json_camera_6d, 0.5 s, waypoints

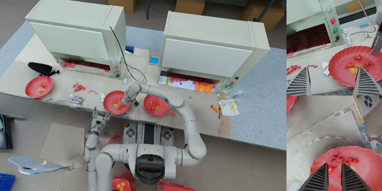R -152 61 1374, -22 23 95, -63 71 -32, 32. L -326 117 1271, 4 -63 78, 94 29 19, 119. Camera 1321, 0 -48 -88
{"right": {"position": [-0.152, 0.061, 1.374], "rotation": [0.747, 0.665, 0.013, -0.626, 0.710, -0.322], "gripper": 0.032}, "left": {"position": [-0.326, 0.117, 1.271], "rotation": [0.343, -0.720, -0.603, 0.938, 0.292, 0.186], "gripper": 0.119}}

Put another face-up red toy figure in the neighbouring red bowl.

{"right": {"position": [0.049, 0.043, 1.383], "rotation": [0.961, 0.260, -0.092, -0.273, 0.857, -0.437], "gripper": 0.047}, "left": {"position": [-0.326, 0.117, 1.271], "rotation": [0.343, -0.720, -0.603, 0.938, 0.292, 0.186], "gripper": 0.119}}
